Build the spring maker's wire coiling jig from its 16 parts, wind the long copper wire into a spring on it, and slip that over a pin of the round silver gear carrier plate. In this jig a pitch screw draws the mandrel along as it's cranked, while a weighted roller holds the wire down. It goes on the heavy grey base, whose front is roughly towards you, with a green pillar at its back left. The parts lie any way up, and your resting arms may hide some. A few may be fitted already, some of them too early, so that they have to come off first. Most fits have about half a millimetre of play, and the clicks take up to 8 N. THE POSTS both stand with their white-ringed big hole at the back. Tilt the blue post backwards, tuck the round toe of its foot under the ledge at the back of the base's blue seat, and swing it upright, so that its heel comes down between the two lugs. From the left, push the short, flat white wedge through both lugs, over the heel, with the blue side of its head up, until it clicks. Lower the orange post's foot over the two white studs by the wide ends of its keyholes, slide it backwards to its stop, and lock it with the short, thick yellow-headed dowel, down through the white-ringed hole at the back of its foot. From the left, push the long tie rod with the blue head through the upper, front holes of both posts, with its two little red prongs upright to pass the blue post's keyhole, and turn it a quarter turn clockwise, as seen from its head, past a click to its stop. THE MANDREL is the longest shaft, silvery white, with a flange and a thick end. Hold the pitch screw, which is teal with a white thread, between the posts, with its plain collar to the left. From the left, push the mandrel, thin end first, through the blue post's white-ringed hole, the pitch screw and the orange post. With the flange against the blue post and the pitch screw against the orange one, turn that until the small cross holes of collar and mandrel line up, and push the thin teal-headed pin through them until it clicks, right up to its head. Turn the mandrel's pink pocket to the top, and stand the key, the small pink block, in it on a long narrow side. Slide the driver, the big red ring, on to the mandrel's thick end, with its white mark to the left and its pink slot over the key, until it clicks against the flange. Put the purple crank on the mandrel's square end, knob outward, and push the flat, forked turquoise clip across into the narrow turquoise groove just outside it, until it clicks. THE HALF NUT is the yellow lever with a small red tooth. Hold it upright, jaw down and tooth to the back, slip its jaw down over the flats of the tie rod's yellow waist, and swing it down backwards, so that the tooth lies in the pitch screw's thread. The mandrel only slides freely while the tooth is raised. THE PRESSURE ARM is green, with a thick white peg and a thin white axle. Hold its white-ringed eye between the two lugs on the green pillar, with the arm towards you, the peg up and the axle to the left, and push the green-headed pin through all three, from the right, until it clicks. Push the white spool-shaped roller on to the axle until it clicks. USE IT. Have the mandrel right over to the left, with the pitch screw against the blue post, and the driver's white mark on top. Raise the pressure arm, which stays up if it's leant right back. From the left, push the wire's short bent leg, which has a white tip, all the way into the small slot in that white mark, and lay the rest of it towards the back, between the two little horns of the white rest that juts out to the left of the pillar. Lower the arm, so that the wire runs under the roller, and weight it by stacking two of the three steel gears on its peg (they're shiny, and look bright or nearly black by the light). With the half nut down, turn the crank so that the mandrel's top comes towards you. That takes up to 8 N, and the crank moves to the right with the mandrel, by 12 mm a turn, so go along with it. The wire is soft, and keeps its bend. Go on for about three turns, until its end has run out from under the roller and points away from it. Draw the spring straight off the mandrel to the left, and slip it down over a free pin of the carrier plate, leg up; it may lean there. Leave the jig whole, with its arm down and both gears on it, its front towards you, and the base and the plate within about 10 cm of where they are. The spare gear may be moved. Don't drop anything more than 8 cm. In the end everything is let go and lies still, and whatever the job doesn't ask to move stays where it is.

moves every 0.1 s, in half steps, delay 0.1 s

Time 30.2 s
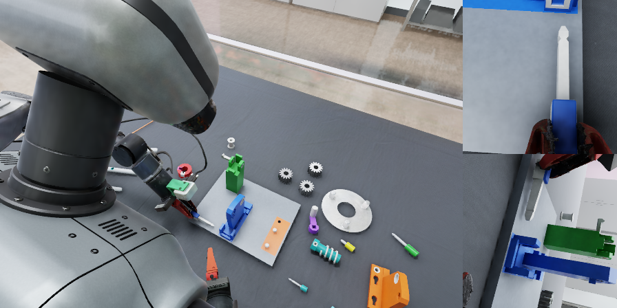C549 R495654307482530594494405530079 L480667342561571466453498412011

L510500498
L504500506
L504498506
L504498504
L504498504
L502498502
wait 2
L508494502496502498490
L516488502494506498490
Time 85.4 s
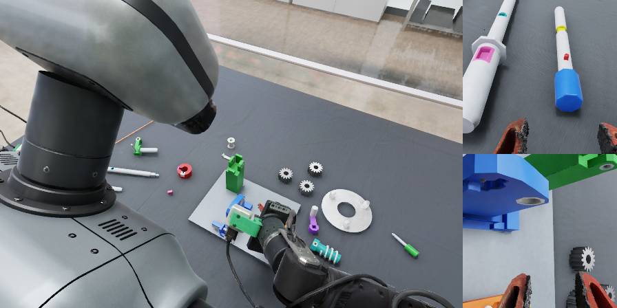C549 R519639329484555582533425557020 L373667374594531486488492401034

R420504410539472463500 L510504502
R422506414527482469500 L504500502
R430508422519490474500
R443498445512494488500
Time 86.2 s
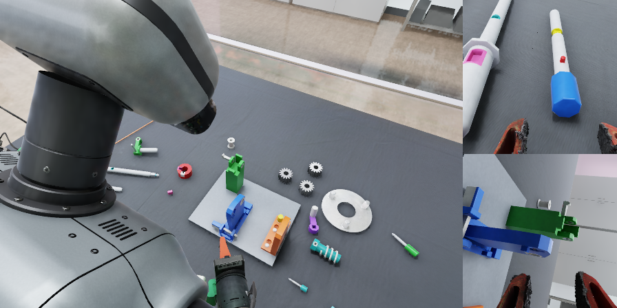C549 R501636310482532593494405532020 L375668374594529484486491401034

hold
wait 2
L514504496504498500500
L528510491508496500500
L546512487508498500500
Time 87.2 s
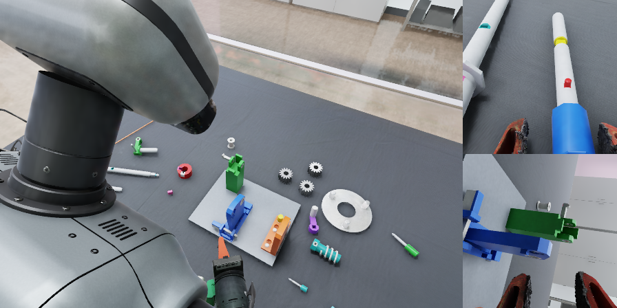C549 R501636310482532593495405532020 L386671372595529487488497401034

L506500498
L500500500500500500467
L500500502500500500467
L500500502500500500480
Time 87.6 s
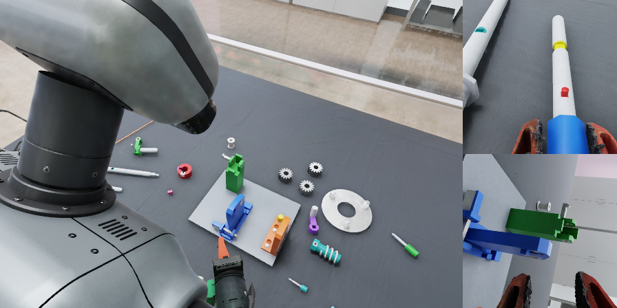C549 R501636310482532593495405532020 L387671371595529487488497401019

L500500502500500500483
L500500500500500500483
L500500500500500500483
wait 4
L498484500
L494468500502502502490
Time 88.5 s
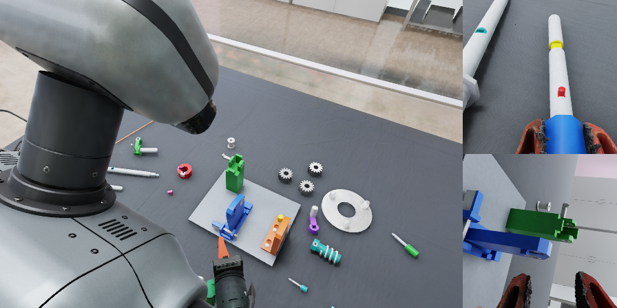C549 R501636310482532593495405532020 L387671371595529487488497401018

L498454500506492502490
L502450502510480502490
L528444497510464506490
L548444489508456512490
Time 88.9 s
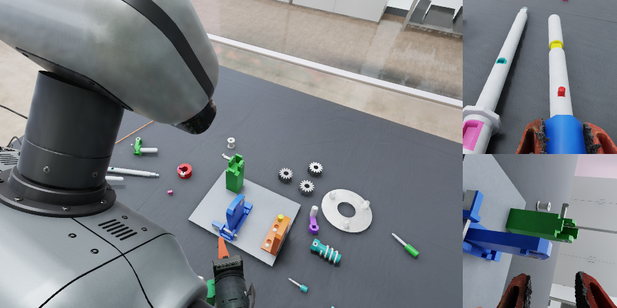C549 R501636310482532593495405532020 L390664374595531499498504400018

L585442480502460516490
L609446481497466522490
L633454473494486520490
L645456472492504514490
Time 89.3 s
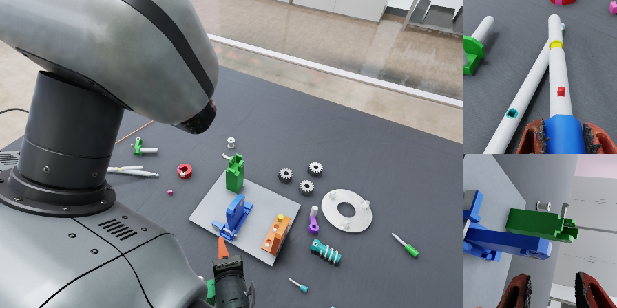C549 R501636310482532593495405532020 L403657372587543524522510403018

L649462476496526508490
L655464474496540500490
L657472478498554490490
L657476474494562484490
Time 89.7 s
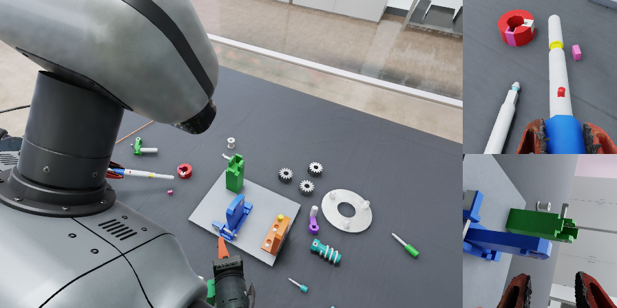C549 R501636310482532593495405532020 L428652367584553511507508401018

L651480474495566476490
L649480468483566470490
L641478465479560465490
L627478465481544468490
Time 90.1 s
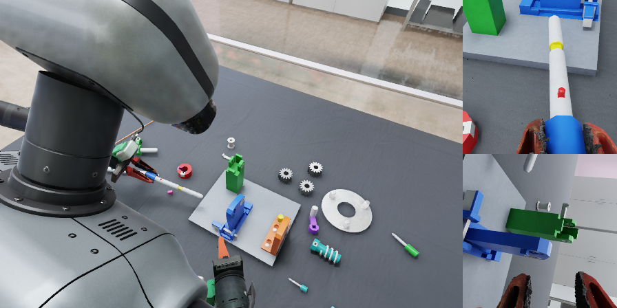C549 R501636310482532593495405532020 L452650362585545474468505405018

L573494466484526480490
L545502477486516488490
L520502482492508494490
L508504492
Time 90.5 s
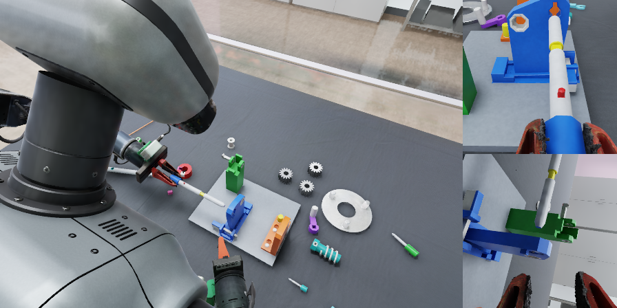C549 R501636310482532593495405532020 L470648356583526451449502414018

L502502494
L502500494
L502500496
L500500494
L500500496
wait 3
L504500494496500502490
L508502490494498506490
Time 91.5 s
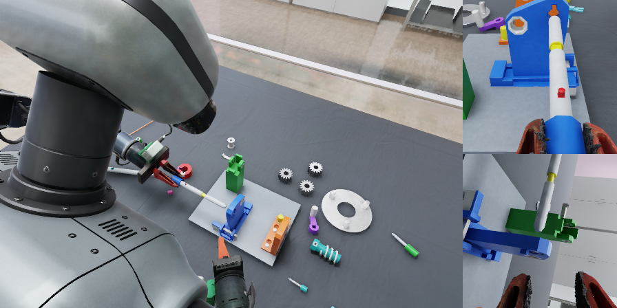C549 R501636310482532593495405532020 L470648356583525450449501414018

L510502490494498506490
L508498488494500504490
L510498488
L512498490
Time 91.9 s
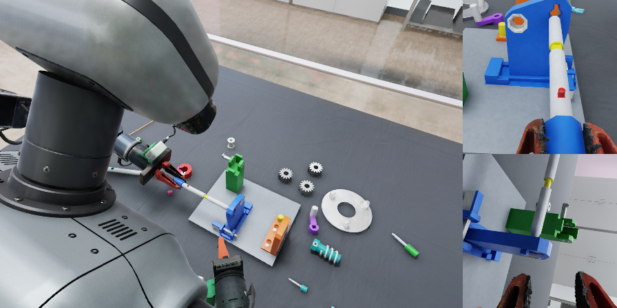C549 R501636310482532593495405532020 L472648355583526450450495414018

L514498490
L514498488
L510500492
L508500496
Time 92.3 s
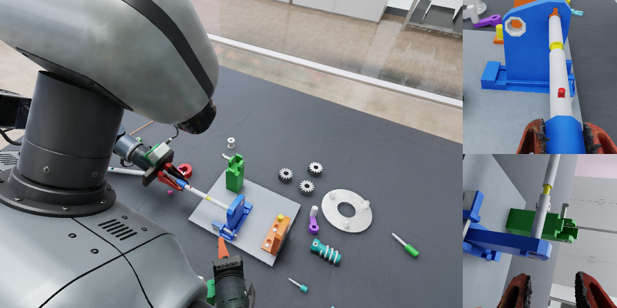C549 R501636310482532593495405532020 L474648353583526450450494414018

L506500496
L506500496
L506500496
L506500496
L506500496
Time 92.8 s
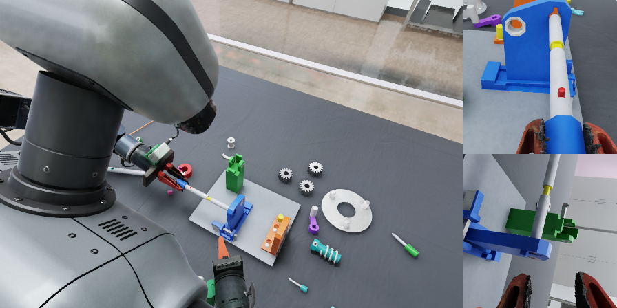C549 R501636310482532593495405532020 L474648353583526450450494414018

hold
L496500502
L494500502
L496500502
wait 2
L506496496498500502490
L514492492494500504490
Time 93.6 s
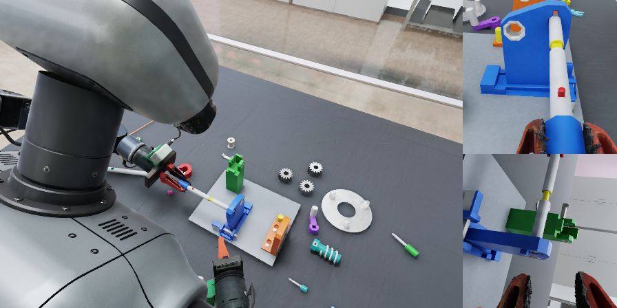C549 R501636310482532593495405532020 L475648352583526450450494414018

L532492481
L545494473
L553494467
L553494467
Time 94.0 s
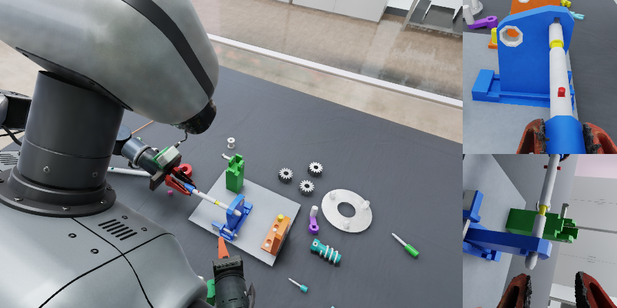C549 R501636310482532593495405532020 L480648349582527450451490414018

L551496467
L551498465
L551496465
L553496469
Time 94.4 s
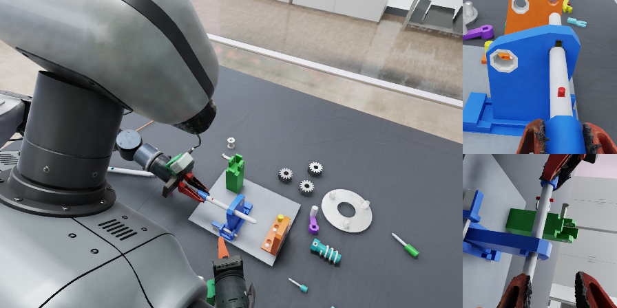C549 R501636310482532593495405532020 L489648344582527450451490414018

L543498477
L536498485502500498490
L520500492
L510498496
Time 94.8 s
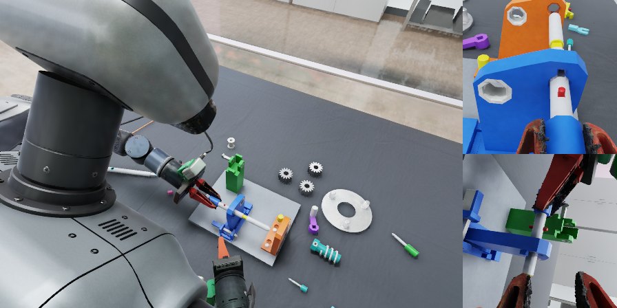C549 R501636310482532593495405532020 L496648340582527450451490414018

L504500502
L504500502
L504500502
L504500502
L504498500
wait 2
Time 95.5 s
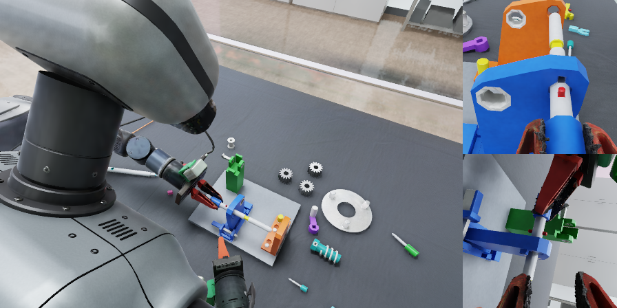C549 R501636310482532593495405532020 L497648340582527450450492414018

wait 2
L504498500
L508496500502498502490
L512498500
L512500500
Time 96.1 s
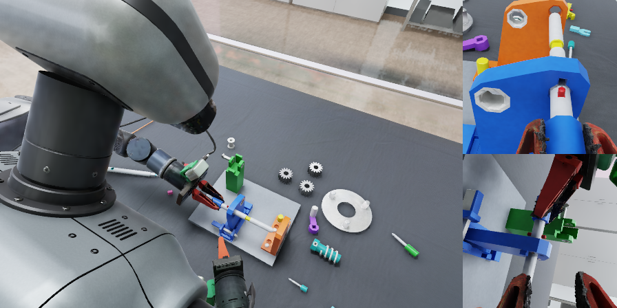C549 R501636310482532593495405532020 L498648339582528451451490413018

L512500498
L514500496
L510498498
L510500498
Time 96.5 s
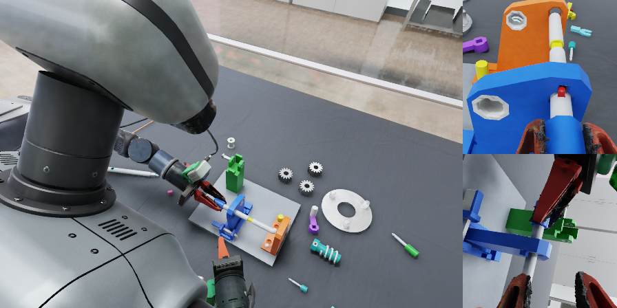C549 R501636310482532593495405532020 L499648339582528451451491413018

L510500498
L510500498
L510500498
L510498498
L510500498
L510500498
L498498502
L486498506500500500490
L484500506
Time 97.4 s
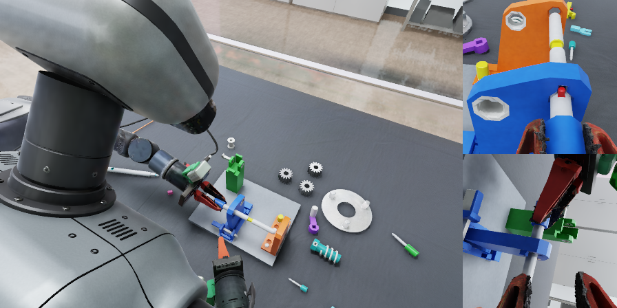C549 R501636310482532593495405532020 L499648339582528450451492413018

L486502506
L490500504
L494500502
L494500502
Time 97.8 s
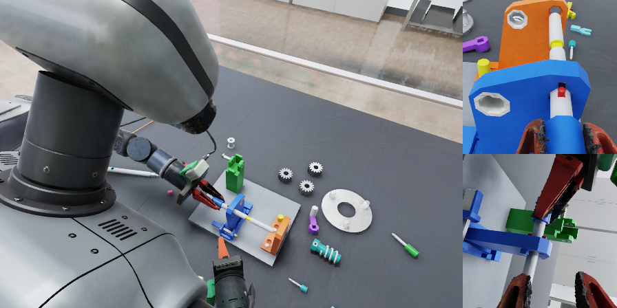C549 R501636310482532593495405532020 L498648339582528451451491413018

L494500502
L494500502
hold
hold
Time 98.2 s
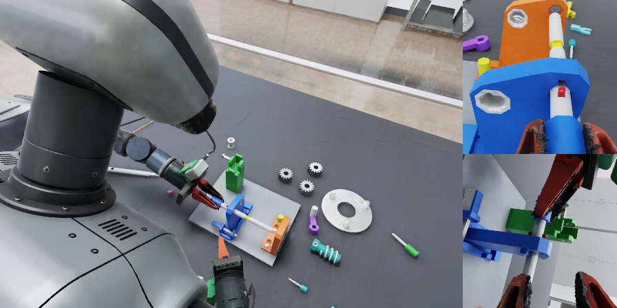C549 R501636310482532593495405532020 L497648340582528451451491413018

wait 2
L502502498498500498490
L504502498
L512500498
L516500498
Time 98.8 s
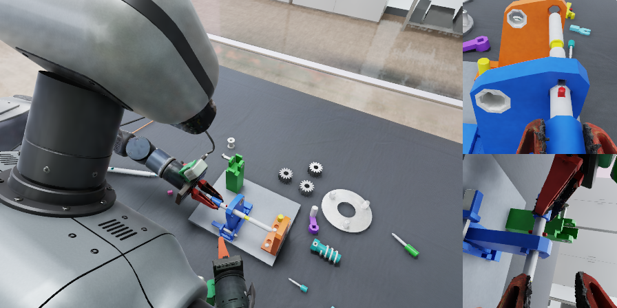C549 R501636310482532593495405532020 L497648340582527450451491413018

L520500494
L520500492
L514500496
L510500498
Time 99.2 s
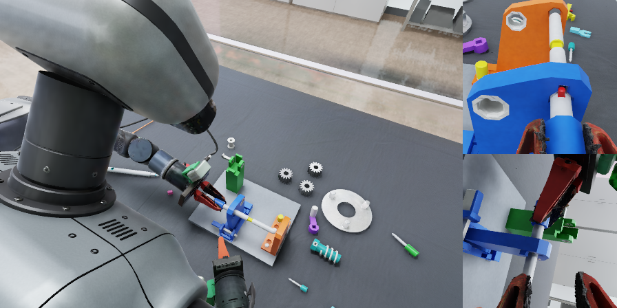C549 R501636310482532593495405532020 L499648339582527450451490413018

L510500498
L510500498
L510500498
L508500498
L508500498
L508500498
L496500502
L486500508498500500490
L484498510
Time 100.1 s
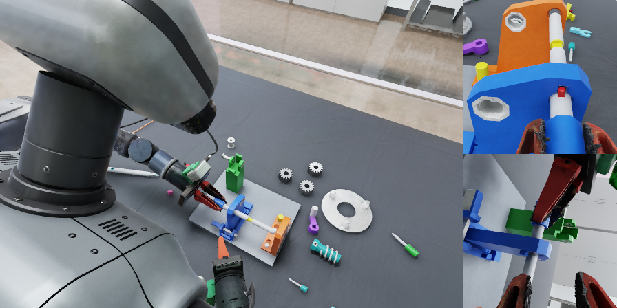C549 R501636310482532593495405532020 L499648339582527450450491414018

L488498508500498500490
L492498504
L496498502
hold
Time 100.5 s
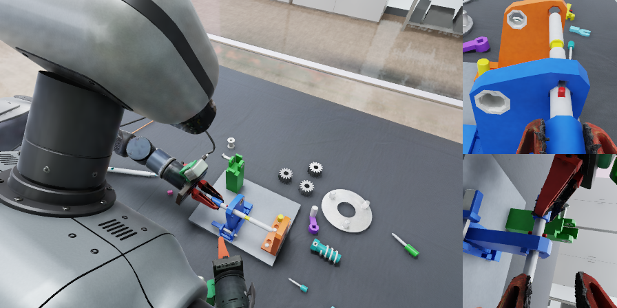C549 R501636310482532593495405532020 L497648340583527450451491413018

hold
L500498496
L500498492498502500490
L506500492
L512502494498500500490
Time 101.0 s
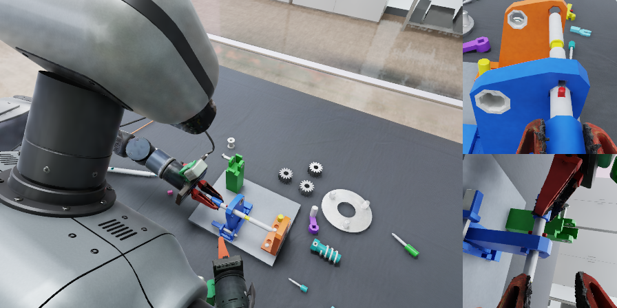C549 R501636310482532593495405532020 L497648340583527451451491413018

L516502494
L516502492
L512500494
L508500496
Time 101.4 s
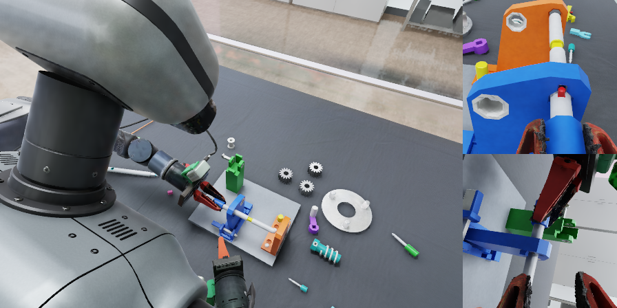C549 R501636310482532593495405532020 L499648339583527451451490413018

L506500496
L506500496
L506500496
L506500498
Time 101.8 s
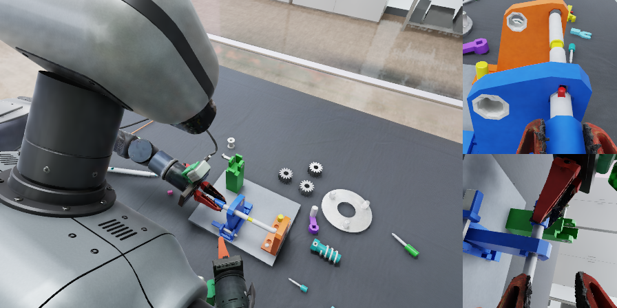C549 R501636310482532593495405532020 L499648339583527451451490413018

L506498496
L506498496
L494500500
L482500504
L484502514
L490502520500500504490
L494504516
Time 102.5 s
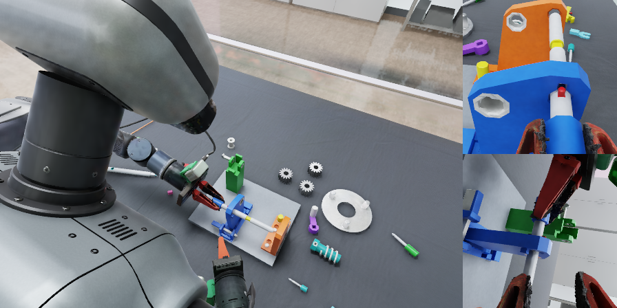C549 R501636310482532593495405532020 L498648339583526450451491413018

L496502512
L496502510
L496502510
L496502508
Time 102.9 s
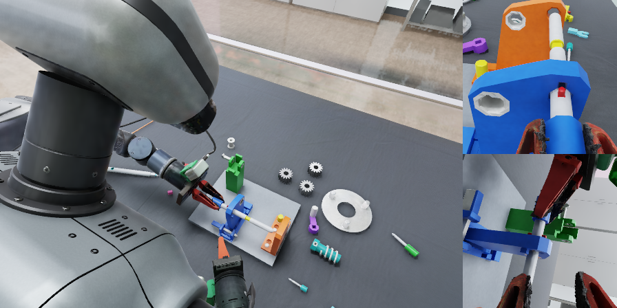C549 R501636310482532593495405532020 L497648339582526449450490414018

L496502508
L496502508
L496500506
L498500504
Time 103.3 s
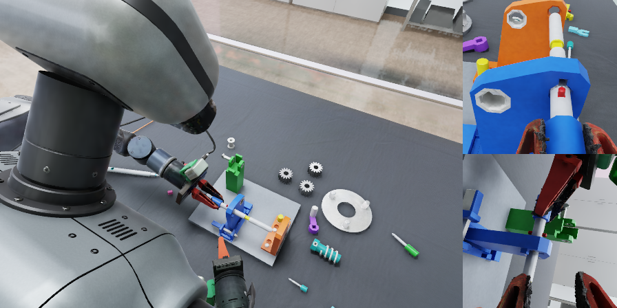C549 R501636310482532593495405532020 L497648340582527449450490414018

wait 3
L504500500
L510498498500502498490
L514498496
L520500496500498498490
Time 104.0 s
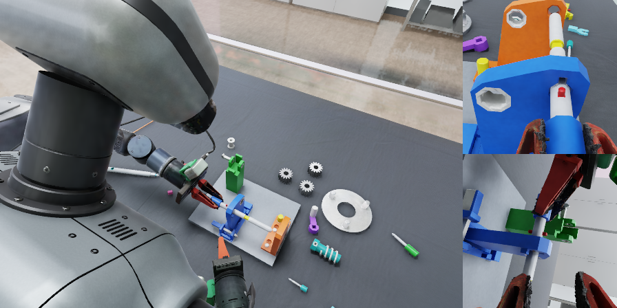C549 R501636310482532593495405532020 L497648340582527449450491414018

L522500497
L522500497
L516500500
L512500502
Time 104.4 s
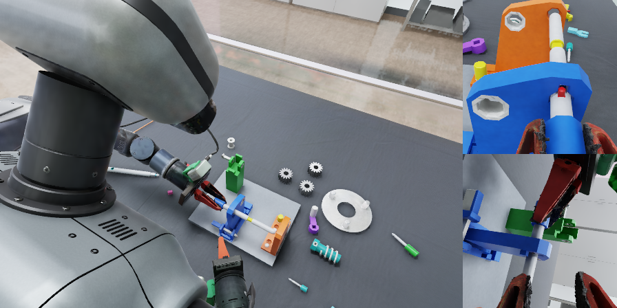C549 R501636310482532593495405532020 L499648339582527449450490414018

L512500502
L512500502
L512500502
L512500502
L512500502
L512500502
L498500504
L486498506498500498490
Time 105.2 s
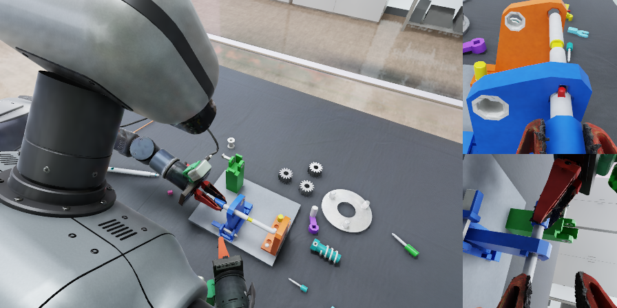C549 R501636310482532593495405532020 L499648339582527449450491414018

L488498508498500500490
L494496510502498500490
L500496506
L502496504
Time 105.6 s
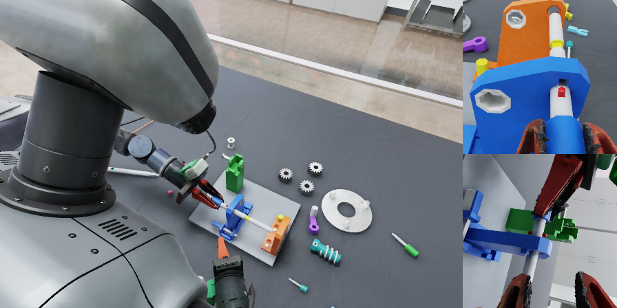C549 R501636310482532593495405532020 L497648340582527449450491414018

L504496502
L504496502
L504496502
L504496502
L504496502
L504496502
L504498502
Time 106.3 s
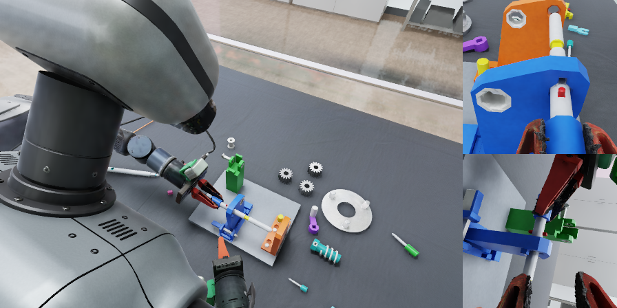C549 R501636310482532593495405532020 L497648340582527449450491414018

L502498502
hold
L504500498498498498490
L508504496496498500490
L512502494
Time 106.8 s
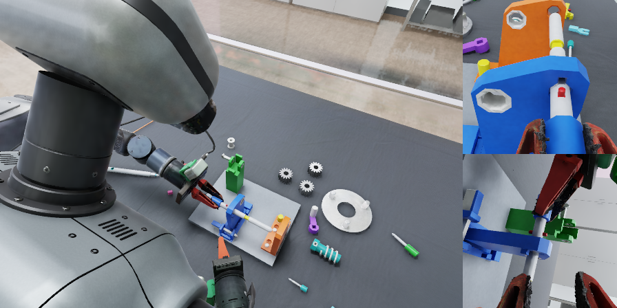C549 R501636310482532593495405532020 L497648340582527450450492414018

L514504494
L516502492
L518502492
L512504496
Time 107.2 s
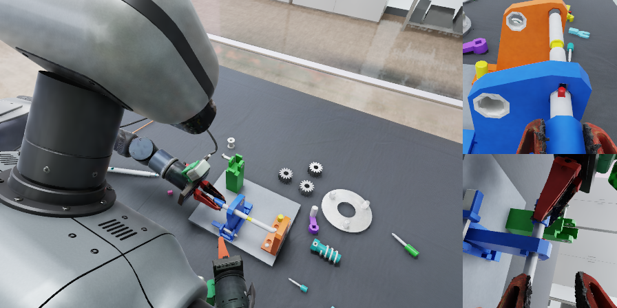C549 R501636310482532593495405532020 L499648339582527450450490414018

L508502498
L508502498
L508502498
L508502498
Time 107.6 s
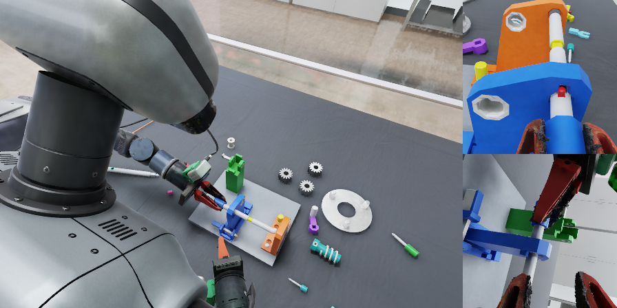C549 R501636310482532593495405532020 L499648339582527450450490414018

L508502498
L508502498
L508502498
L496504500
L482504502
L484500506
L488496508500500502490
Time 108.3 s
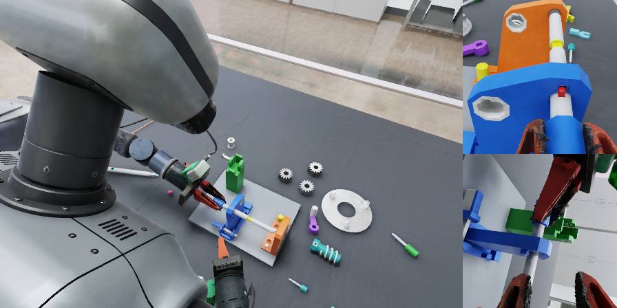C549 R501636310482532593495405532020 L498648339583526450450491414018

L494496506
L496498504
L498498502
L498498502
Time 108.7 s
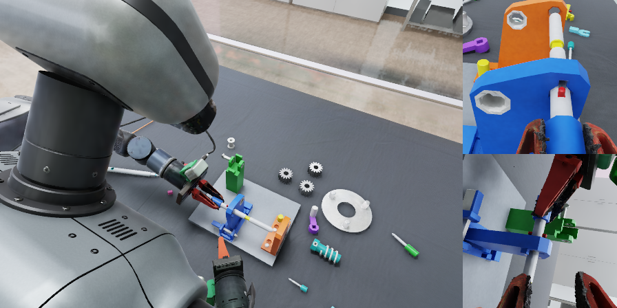C549 R501636310482532593495405532020 L497648340582527450450491414018

L498498502
L498498502
L498498502
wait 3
L502500496506500494490
L504500492514500490490
L514498484510500490490
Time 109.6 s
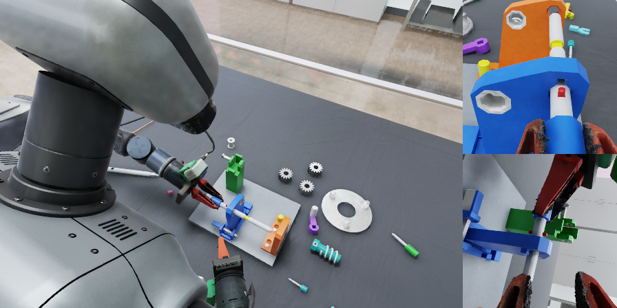C549 R501636310482532593495405532020 L497648340582527450450495414018

L521494477502502492490
L525498479
L529500479498500498490
L530498481
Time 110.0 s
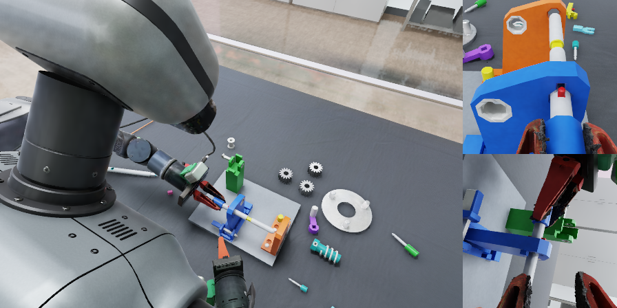C549 R501636310482532593495405532020 L499648339583527451450500414018

L528494483
L520494486500500496490
L516492488
L514492490
